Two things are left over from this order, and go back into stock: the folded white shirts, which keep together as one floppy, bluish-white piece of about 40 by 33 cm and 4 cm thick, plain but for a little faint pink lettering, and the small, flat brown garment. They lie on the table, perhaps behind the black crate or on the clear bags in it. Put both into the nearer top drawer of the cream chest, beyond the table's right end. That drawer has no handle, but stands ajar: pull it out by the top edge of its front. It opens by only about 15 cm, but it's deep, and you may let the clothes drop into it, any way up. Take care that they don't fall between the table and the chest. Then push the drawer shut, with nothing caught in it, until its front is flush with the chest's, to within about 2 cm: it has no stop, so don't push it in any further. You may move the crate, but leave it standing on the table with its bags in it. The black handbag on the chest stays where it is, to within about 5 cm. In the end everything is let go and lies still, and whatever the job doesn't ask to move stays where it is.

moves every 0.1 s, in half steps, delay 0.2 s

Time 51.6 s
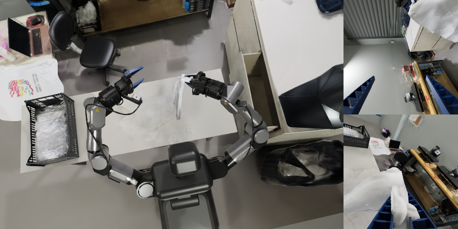C574 R504764376423540550527450582018e596773304 L452737371573518566487598488101e398762270

hold
hold
hold
hold
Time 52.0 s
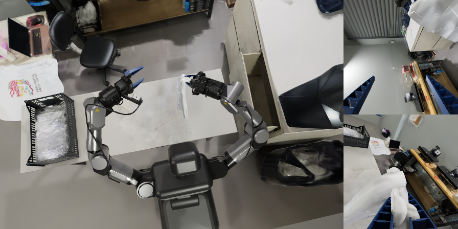C574 R504764376423540550527450582018e596773304 L452737371573518566487598488101e398762270

hold
hold
hold
hold
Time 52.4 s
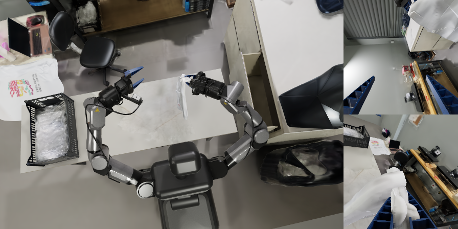C574 R504764376423540550527450582018e596773304 L452737371573518566487598488101e398762270

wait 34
R503500503e502502500
R508496508499502504490e504506501
R517494516498504508490e506510501
R528492523498506510490e508516502
R540488532497508514490e510520500
R553488539496510516490e512524501
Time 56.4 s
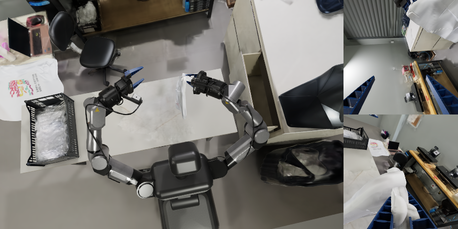C574 R506763379422537551531452582018e597775304 L452736371573518566487598488101e398762270

R563488545494512517490e515528499
R577488548496514519490e517530498
R589492551495518521490e520534494
R605496553495520523490e523536491
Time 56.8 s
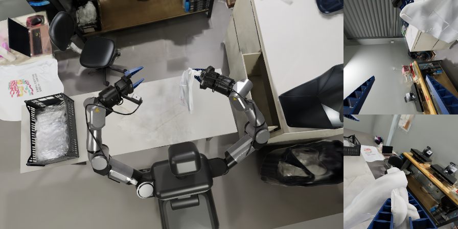C574 R518759387422529556542458580018e600780304 L452736371573518566487598488101e398762270

R617498553493522523490e521534488
R632502553493524523490e522534485
R641508547495526521490e525534481
R653514539495528521490e526532475
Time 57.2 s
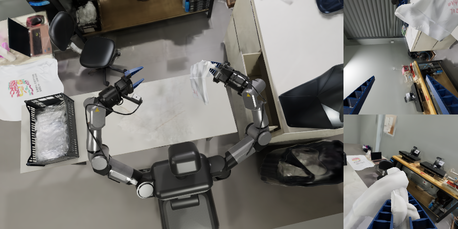C574 R541758397428519567560469574018e604786301 L452736371573518566487598488101e398762270

R661518531495528521490e527530471
R667520524495530521490e526526469
R668522512496530519490e524522467
R668522502496532516490e522518466
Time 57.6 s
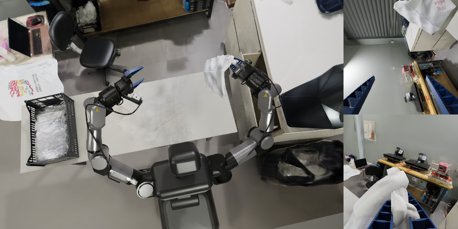C574 R573760404440510580578481560018e609792296 L452736371573518566487598488101e398762270

R666520491496532516490e521514464
R658520481497530514490e519510463
R650518473497528512490e518506465
R639516466498526510490e516502467
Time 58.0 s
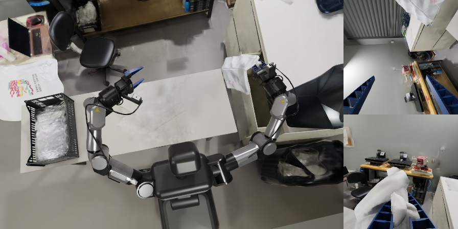C574 R606764403459506591591492542018e613795290 L452736371573518566487598488101e398762270

R626512461498524508490e513500468
R612508460499522506490e511498470
R597504461501520504490e511496472
R583502461501518504490e508496475
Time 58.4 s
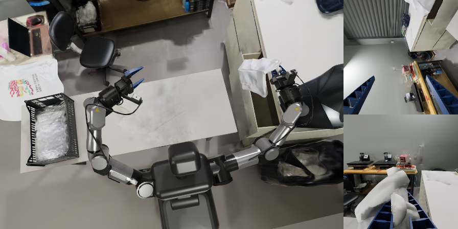C574 R633766396475505597597498525018e616796284 L452736371573518566487598488101e398762270

R567500466500514502490e506494481
R551500473500510502490e503492486
R535498479500508502490e502494490
R517496488e501496494
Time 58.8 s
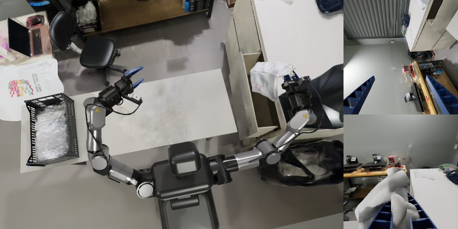C574 R648767389486504599599500514018e617796279 L452736371573518566487598488101e398762270

R503496495e500496498
hold
R494496501
R494496501
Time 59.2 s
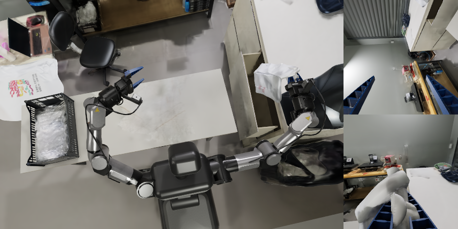C574 R651767387488504599599501512018e618795278 L452736371573518566487598488101e398762270

R494496501
R496498501
hold
hold
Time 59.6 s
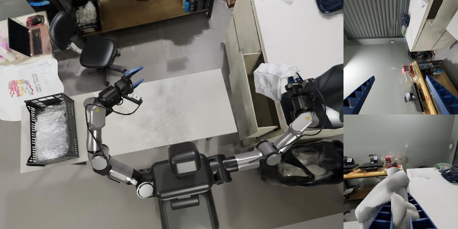C574 R650766387488504599599501512018e618795278 L452736371573518566487598488101e398762270

hold
hold
R510512500498502500490
R520526503498506500490
R528534502498508500490
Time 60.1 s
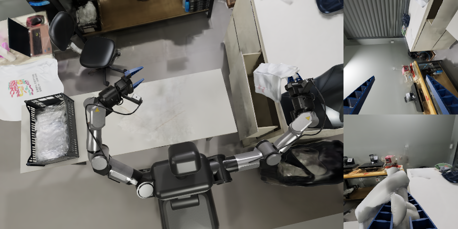C574 R650767388488504599599500512018e618795278 L452736371573518566487598488101e398762270

R530536503496508501490
R528536502496508501490
R526538502496508499490
R520544501496506499490
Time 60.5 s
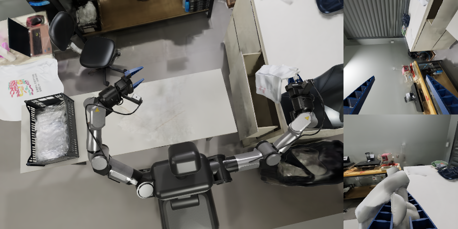C574 R655773388493507600600500507018e618798278 L452736371573518566487598488101e398762270

R518548502496504501490
R514556503494502501490
R509562504492502500490
R503564503492502500490
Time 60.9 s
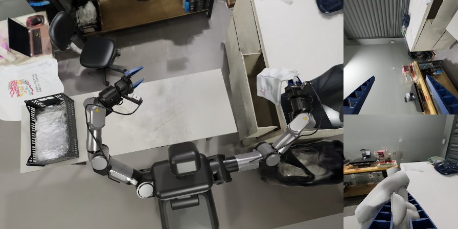C574 R659783389495510599600500505018e618801277 L452736371573518566487598488101e398762270

R502568502492502500490
R502568502492500500490
R502568502492500500490
R499566504489500502490
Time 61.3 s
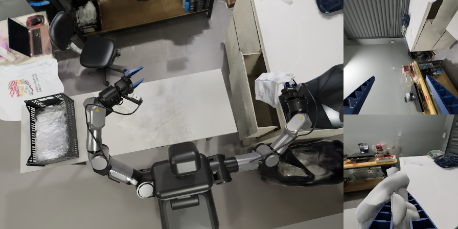C574 R659796389496516599600499504018e618806276 L452736371573518566487598488101e398762270

R497566505487502501490
R493570505484502498490
R488576506482500498490
R493554503488500499490
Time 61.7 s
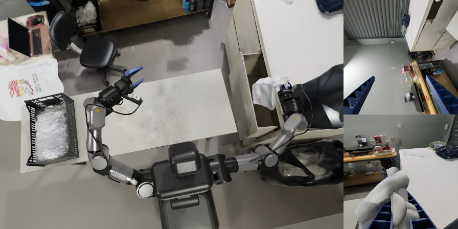C574 R658808390496524597600500504018e618809276 L452736371573518566487598488101e398762270

R491552504485500501490
R484560507482500500490
R487554505482500500490
R484552507482500500490
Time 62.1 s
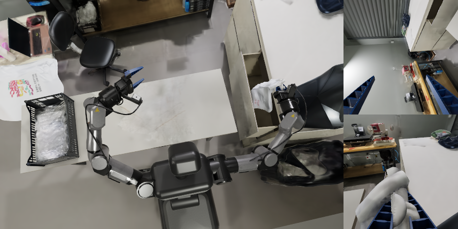C574 R655821391496535594600500504018e618810276 L452736371573518566487598488101e398762270

R484552507482500500490
R482554506482500498490
R489532504490500500490
R489526504492498500490
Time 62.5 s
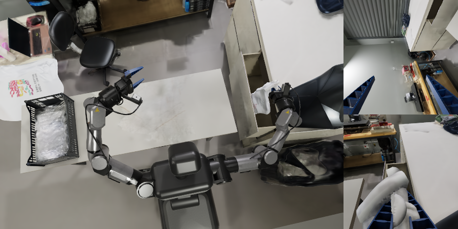C574 R653831392497546589600500503018e618809277 L452736371573518566487598488101e398762270

R489526504491500502490
R489528502489500502490
R489524502492498500490
R491520502494500501490
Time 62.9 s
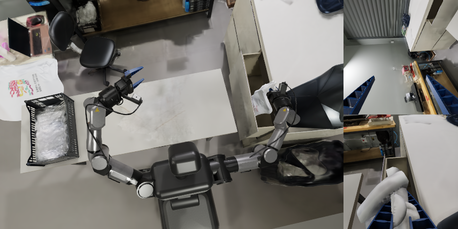C574 R652835393497551586600499503018e617808279 L452736371573518566487598488101e398762270

R492518500494500501490
R492516500
R491516502496498501490
R491518502493500503490
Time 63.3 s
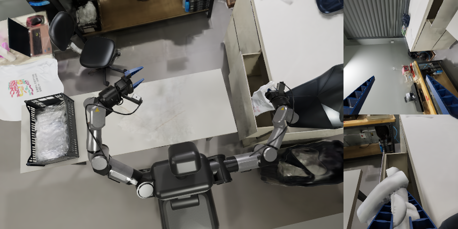C574 R651838393498554584600499503018e617808280 L452736371573518566487598488101e398762270

R494514501
R496506499
R496504499
R496504499
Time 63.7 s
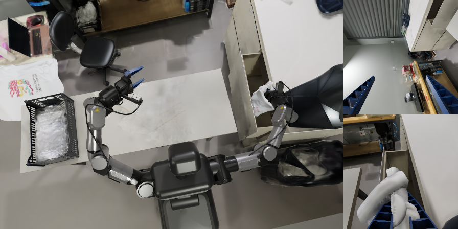C574 R650840394498556583600499503018e617807281 L452736371573518566487598488101e398762270

R496504499
R496504499
R496504499
R498504500
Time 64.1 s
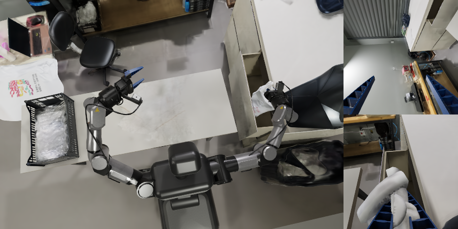C574 R650840394497556583600500503018e617807281 L452736371573518566487598488101e398762270

R498504500
hold
hold
hold
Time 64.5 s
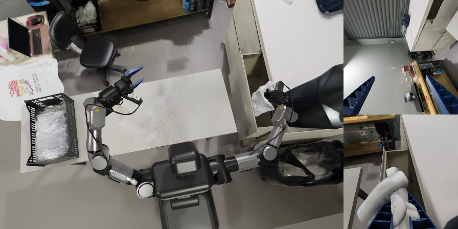C574 R650840394497556583600500503018e617807281 L452736371573518566487598488101e398762270

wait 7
R500500500500500500540
R500500500500500500540
R500498500500500498540
R506500499500500498521
